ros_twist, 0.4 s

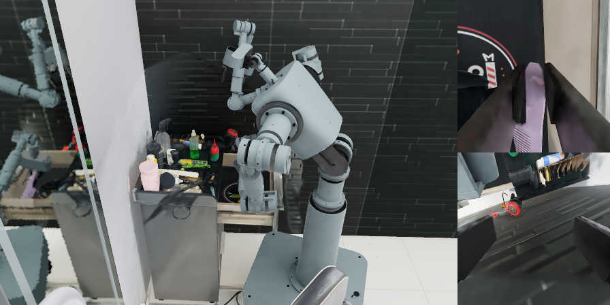R 385 -392 354, 32 -1 -95, 95 2 32, 88. L 158 -194 -55, -24 -37 -90, -92 -21 34, 20. Camera -267 1395 1233, 29 -77 -56, -94 -35 0

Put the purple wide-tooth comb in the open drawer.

right_twist: {linear: {x: 0.000, y: 0.000, z: 0.000}, angular: {x: 0.00, y: 0.00, z: 0.00}}
right_gripper: {position: 0.087}
left_twist: {linear: {x: -0.008, y: -0.010, z: -0.076}, angular: {x: 0.00, y: 0.02, z: 0.02}}
left_gripper: {position: 0.013}
